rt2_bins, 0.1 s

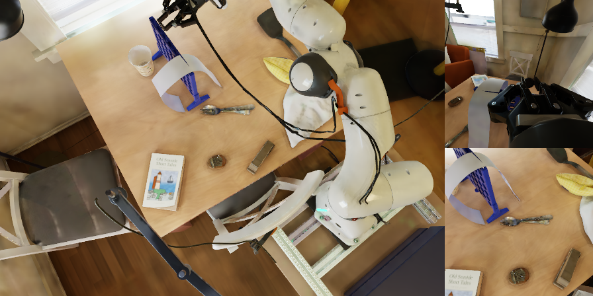R 772 140 307, -4 98 -20, 99 6 10, 30. Camera 161 366 1236, 19 -13 -97, -60 -80 -1

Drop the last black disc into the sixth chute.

0 130 128 125 129 130 126 255
